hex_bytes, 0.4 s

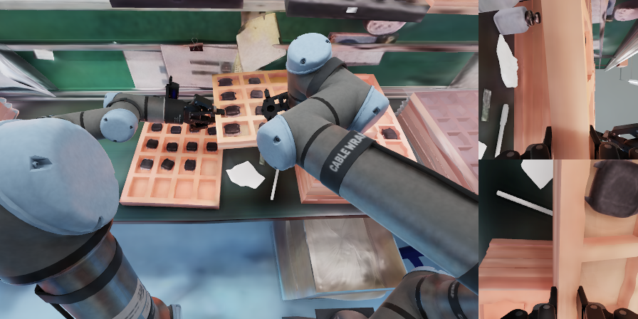R 193 531 437, 22 95 20, -13 -17 98, 21. L -53 552 525, 96 25 13, 25 -97 4, 35. Camera 774, 1 84 55, 100 -2 0

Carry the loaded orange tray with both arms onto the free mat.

9057E67B47FF80C7D6FFF7A67B16E581684D7F9FFF
